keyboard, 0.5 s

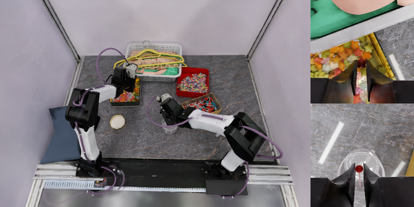R 27 923 429, -33 80 50, 85 2 52, 12. L -172 936 665, 32 64 69, 90 1 -43, 15. Camera 989, -4 87 50, 100 4 0

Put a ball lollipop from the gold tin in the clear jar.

R> x12 L> x15
